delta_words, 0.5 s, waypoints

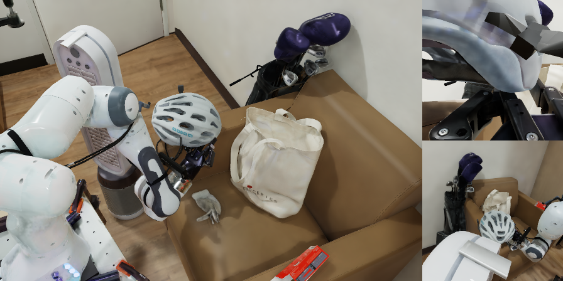R 0 1000 945, 59 -45 67, 70 -12 -70, 26. Camera 1050, 0 73 68, 100 0 0

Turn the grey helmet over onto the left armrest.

R right 3 down 24 away 6 tipnear 1 close 26
